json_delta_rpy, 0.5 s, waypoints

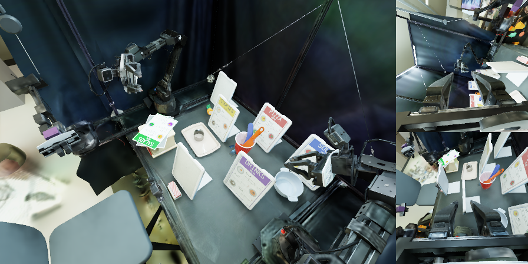R 79 -282 312, -23 79 -57, 96 7 -28, 29. L -174 222 417, -4 -99 13, -27 -11 -96, 46. Camera -306 -332 772, 37 53 -77, 82 -58 0

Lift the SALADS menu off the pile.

{"right": {"position": {"x": 2.2, "y": -0.9, "z": 5.6}, "rotation": {"roll": -0.1, "pitch": -0.5, "yaw": -0.1}, "grip": 0.45}, "left": {"position": {"x": -0.3, "y": 0.0, "z": -0.3}, "grip": 0.75}}
